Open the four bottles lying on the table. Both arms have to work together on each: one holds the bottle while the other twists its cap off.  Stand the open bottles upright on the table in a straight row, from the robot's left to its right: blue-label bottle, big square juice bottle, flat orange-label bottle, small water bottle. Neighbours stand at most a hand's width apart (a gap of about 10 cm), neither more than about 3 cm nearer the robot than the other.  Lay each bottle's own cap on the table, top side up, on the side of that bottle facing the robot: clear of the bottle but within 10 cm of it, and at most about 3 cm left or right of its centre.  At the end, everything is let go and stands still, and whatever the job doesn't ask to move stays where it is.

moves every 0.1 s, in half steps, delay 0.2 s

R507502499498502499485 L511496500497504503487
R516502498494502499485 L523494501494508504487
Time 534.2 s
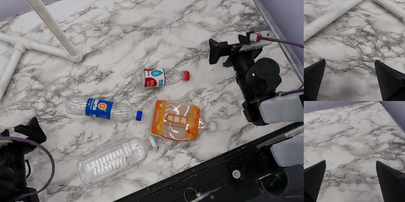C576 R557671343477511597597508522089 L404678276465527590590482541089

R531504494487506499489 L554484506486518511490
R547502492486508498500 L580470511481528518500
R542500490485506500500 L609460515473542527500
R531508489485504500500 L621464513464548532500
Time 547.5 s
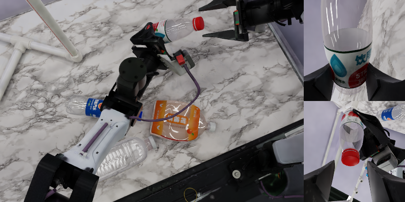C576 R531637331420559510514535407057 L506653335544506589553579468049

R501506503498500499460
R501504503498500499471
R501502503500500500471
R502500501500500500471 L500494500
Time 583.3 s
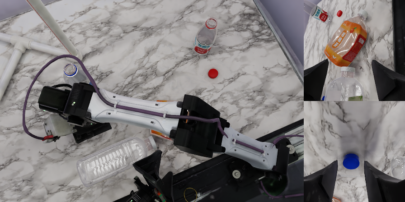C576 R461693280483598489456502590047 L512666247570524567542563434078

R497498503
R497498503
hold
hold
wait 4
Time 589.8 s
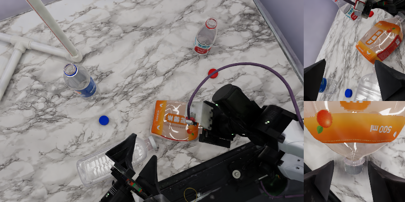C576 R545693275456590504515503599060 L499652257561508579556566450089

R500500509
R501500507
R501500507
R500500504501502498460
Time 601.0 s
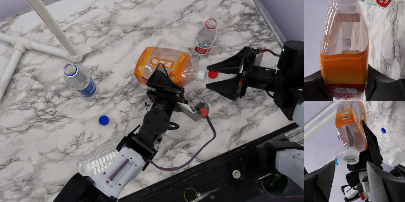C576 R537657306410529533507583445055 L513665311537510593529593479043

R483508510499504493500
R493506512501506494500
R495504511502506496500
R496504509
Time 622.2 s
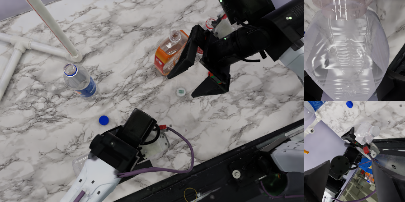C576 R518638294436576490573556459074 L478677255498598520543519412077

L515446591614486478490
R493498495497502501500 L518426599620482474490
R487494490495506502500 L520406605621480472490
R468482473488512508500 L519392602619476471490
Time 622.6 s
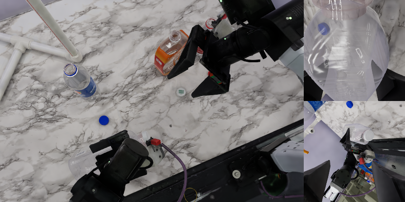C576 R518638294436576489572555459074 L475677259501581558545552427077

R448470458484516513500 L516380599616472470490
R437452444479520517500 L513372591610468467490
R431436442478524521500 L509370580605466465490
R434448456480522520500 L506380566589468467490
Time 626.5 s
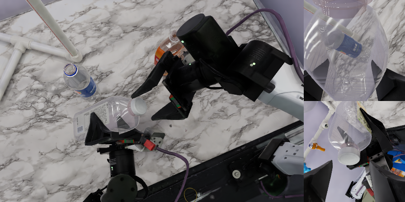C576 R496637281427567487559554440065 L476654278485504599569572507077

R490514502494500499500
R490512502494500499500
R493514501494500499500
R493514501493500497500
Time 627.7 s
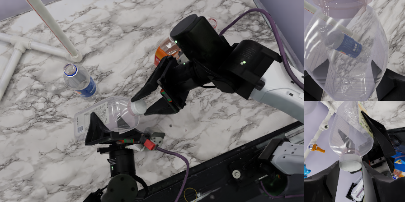C576 R494639281427567486560553439039 L476654279485504599569572508077

R496492500572434516490
R496490500602406520490
R496488498624388525490
R497488497638376529490
R501488494644372530490 L504500502
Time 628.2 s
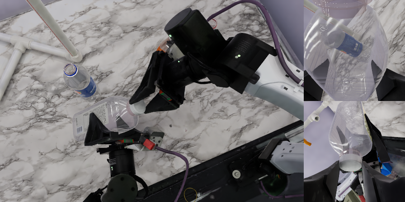C576 R493639282427567485569570480039 L475654278483504599569572509077

R501488492647368529490 L504502502
R502490490649366530490 L504502502
R503490488649364528490 L502504501
R506492487649364528490
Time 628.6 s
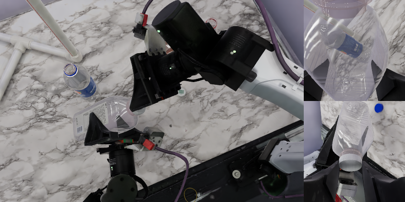C576 R492637282427567486548565559039 L476654279484503599570571509077

R510492487649364528490
R513488486647364529490
R513488486645366528490 L504494502
R518488488627382524490
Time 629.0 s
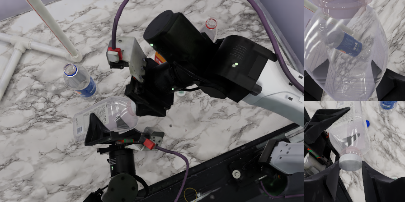C576 R492636281429569486495515599039 L476654279484504599569572508077

R519484491610398522490
R525472498576428516490 L494498498
R533464504550454511490 L490500498
R535464504528474506490 L489502495499494502490
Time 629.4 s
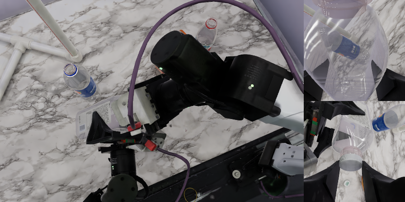C576 R495634279429569486451466580039 L477654279488504599570571506077

R537466505518484503490 L491502496
R529474508513492501490 L491502496
R523482508511496500490 L491502496
R517488505509496500490 L493502497
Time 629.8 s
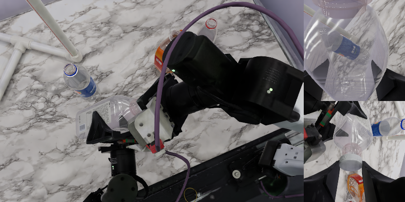C576 R497631279429568484444458571039 L477654279487504599570571506077

R515490506506498501490 L494502498
R515488506506498501490 L496502498
R514488508506498501490
R512488507506500501490
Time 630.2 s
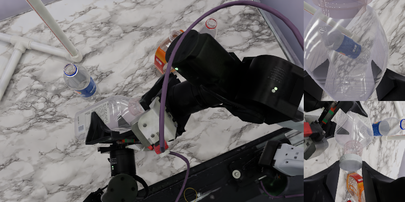C576 R498630278429568484443457570039 L476654279485504599569572508077

R507490503
R504496502
hold
R500504504
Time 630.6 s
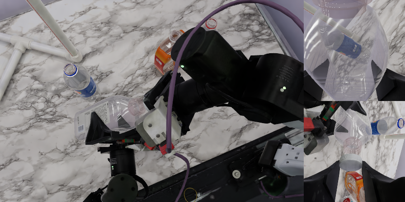C576 R499628279428568485443455569039 L476654279485504599569572508077

R498504504
R498504504
R498504504
R498504504
R498504504
R499502502
hold
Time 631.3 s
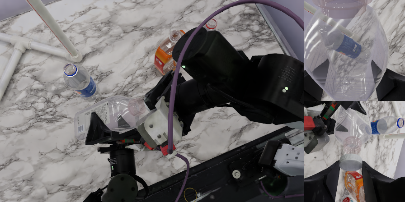C576 R500629279429568485443455568039 L476654279485504599569572507077

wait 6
R508508508502502496490 L507498505501498492490
R516514513503504493490 L511498509504494486490
R545536528509508484490 L523496527509486465490
R572556540516512474490 L537496545513478445490
R606584548526516465490 L554488571523472421490
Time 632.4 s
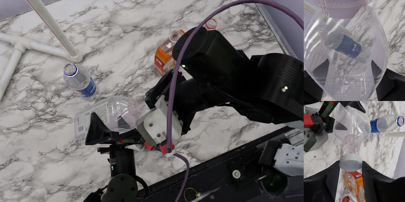C576 R500629281429570488443455569039 L476655279484505599571570508077

R632600548535516459490 L558484586532466407490
R644604545545514456490 L542488610534466406490
R645600548550512454490 L524490626535468410490
R621584542548508460490 L496488629532472427490
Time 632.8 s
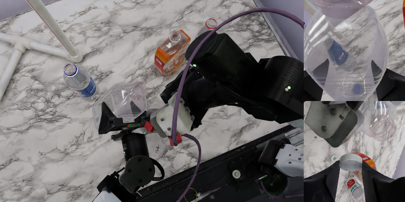C576 R516642288441581503443455569039 L485655291473502596588541524077

R598570540543506466490 L476484627528474440490
R578556536539504471490 L472494605521480457490
R572550536535502474490 L478506591517486466490
R571550533533502475490 L492538560510492478490
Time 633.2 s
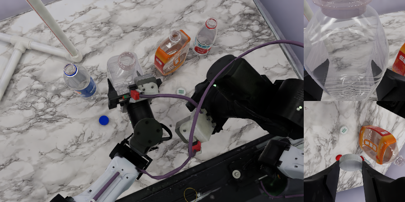C576 R533653292457587522437453562039 L482653309460499592591508540077

R572550531533504475490 L499562537504496486490
R571550528533504475490 L505564519503500493490
R569550526533504473490 L507552514505500493490
R569548528532504472490 L505530513508500492490
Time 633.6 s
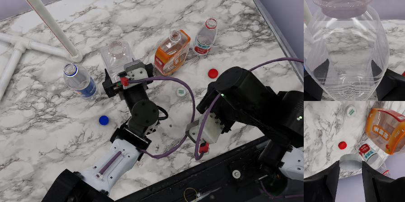C576 R543661295466588534433452557039 L479661315456500590590502544077

R569550528532506470490 L504518511508500492490
R569550528531506470490 L502508510505500493490
R569550526531506470490 L502506510502500494490
R563548525529506469490 L501506507
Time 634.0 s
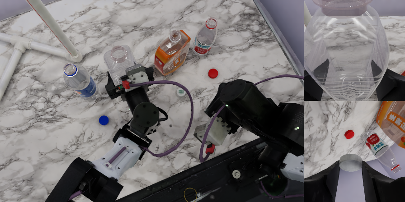C576 R552668298477586546428453552039 L480665316456499590590500544077

R555548524527506468490 L501506507
R549546523527506468490 L501506507
R548548521525506467490 L501506507
R530544515519502471490 L501506507501500498514
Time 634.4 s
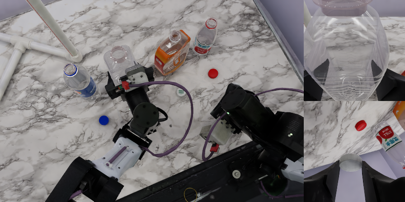C576 R560675300489582556424457549039 L480665316456499590590499544077

R510538513516496474490 L501506507501500498514
R492534508512492477490 L506500496500500500513
R487534505511492479490 L510492482
R474526500505492483490 L519476460
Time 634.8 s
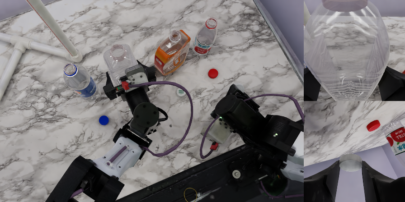C576 R562682302499580560419464546039 L480667316456499590590498544089

R460516496500492489490 L527468442
R449508493498494495490 L535458419
R437498494497494501490 L537442409
R426490494494498504490 L511424404503498497500
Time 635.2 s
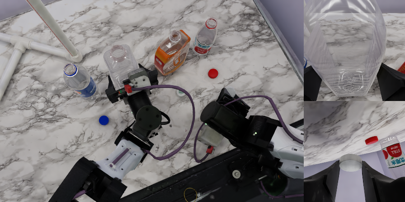C576 R557687300503582557412474541039 L484667311458500591591500542089

R425488492489500504490 L486416402
R425490487486502503490 L438406406501498498500
R431496479482504501490 L409398413501500498500
R439500474479506498490 L381398422498500499500
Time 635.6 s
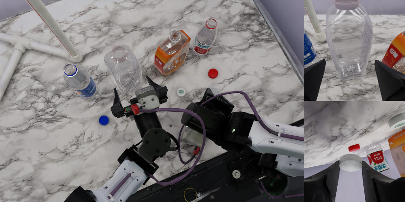C576 R542685301498583555412472539039 L486655298460498592591496540089

R445500472478506495490 L369400435498500499500
R447500472476508494490 L364408452496496500500
R447500471477508492490 L365424459492494503500
R428498464472514490490 L364446476483488508500
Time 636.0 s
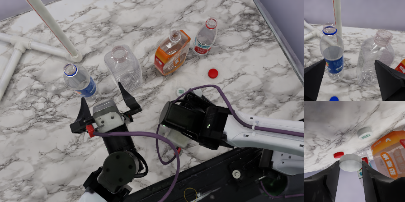C576 R529684299497588548413474542039 L465633288456494590589486543089

R409496458466518488490 L362464486477486512500
R395494456464522487490 L380478500473486512500
R398496454463526484490 L399478506476490511500
R423500451465526480490 L437484505481496509500
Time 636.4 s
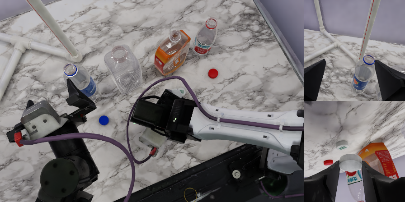C576 R510682297499593537416479550039 L441622286445496583583489554089

R440502452466526477490 L460490502484500506500
R462504453470524474490 L486496498489502506500
R473506456474524474490 L497492497492504503500
R500528461480518476490 L500492496
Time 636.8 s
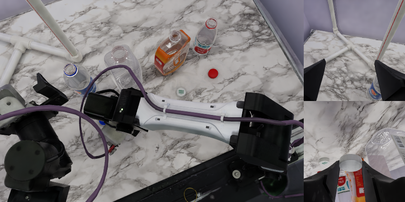C576 R490682294503597524422487561039 L432621287442501581581495558089

R521550468485512478490 L501490494
R536556472489506480490 L499486493
R534554478492504483490 L499484493
R529550482495502487490 L498484495
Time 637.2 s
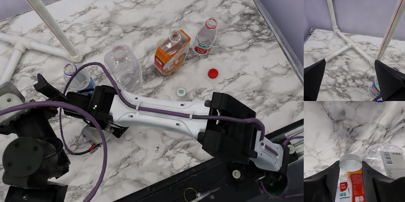C576 R486686292509598517426495567039 L432622288443503582582497557089

R524546484496502489490 L498486495
R523534486496500489490 L499492497
R522524485498500490490
R523518486498500490490
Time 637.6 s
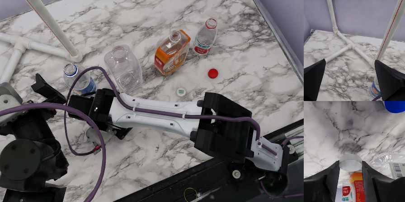C576 R487691291511598516426497567039 L432620287443502582582495557089

R525516487496500489490
R526514485497500488490
R526512485497500488490
R523512486496500489519
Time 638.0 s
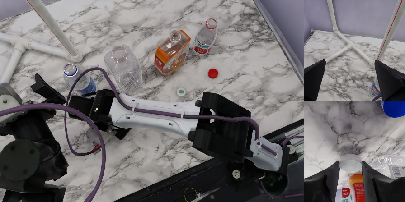C576 R487692291510598517426496567039 L432620287443502582582496557089

R520510489498500490519
R514504493499500493518
R509500495
R505498498
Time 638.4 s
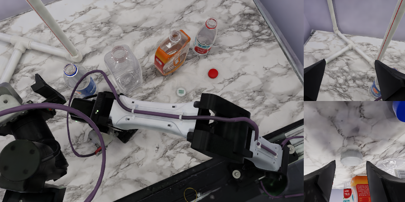C576 R489694290514598516426500567056 L432620287443502582582496557089

hold
hold
hold
hold
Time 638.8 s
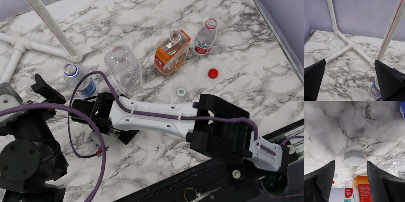C576 R490694289515598515426501567056 L432620287443502582582496557089

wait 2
R499486502
R497472501
R503446499
R501420498
R516408487504496506500
R535402474508492508500
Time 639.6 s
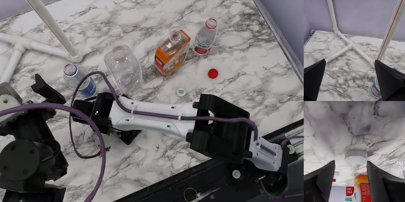C576 R492692289519597514426505567056 L432620287443502582582496557089

R570400454514486508533
R599404443517482507533
R610410452518482508524
R605410469517486512500
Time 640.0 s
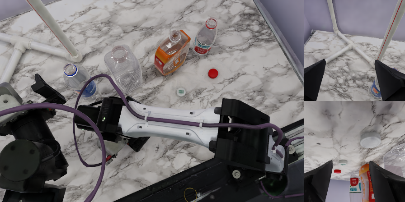C576 R502681281519597517422504563088 L432620287443502582582496557089

R584420486516490513500
R573430492517494512500
R554450495514494508500
R541466496511496505500
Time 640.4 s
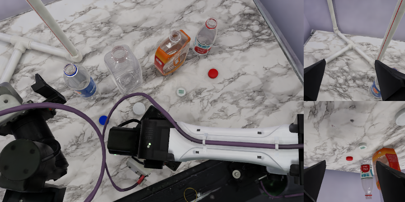C576 R518670275513596523418497557089 L432620287443502582582497557089

R523476503509498504500
R510484507507500503500
R500486509507500503500
R499488508507500503500
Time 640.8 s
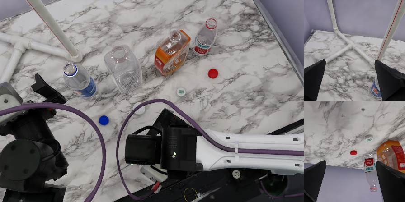C576 R523667274512596526417495555089 L432620287443502582582497557089

R499488508507500503500
R499488508507500505500
R499488506505500504500
R499490506
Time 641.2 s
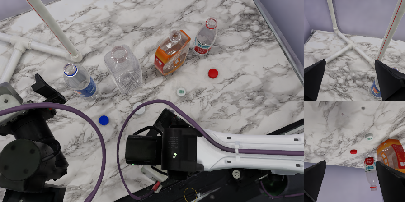C576 R523666274512596527417495555089 L432620287443502582582497557089

R498494504
hold
hold
hold
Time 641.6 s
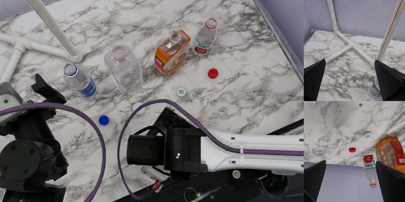C576 R523665275510595529417492555089 L432620287443502582582497557089

hold
hold
hold
hold
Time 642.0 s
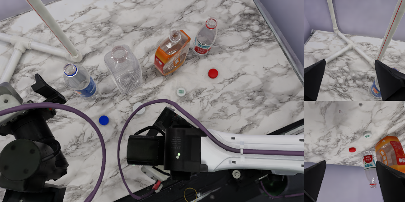C576 R523665275510595529417492555089 L432620287443502582582497557089

hold
hold
hold
hold
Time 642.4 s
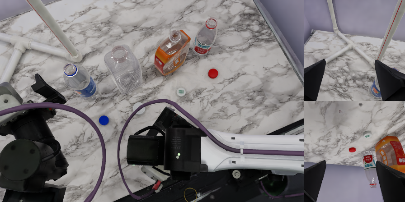C576 R523665275510595529417492555089 L432620287443502582582497557089

hold
hold
hold
hold
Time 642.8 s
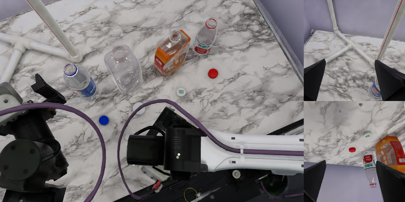C576 R523665275510595529417492555089 L432620287443502582582497557089

done
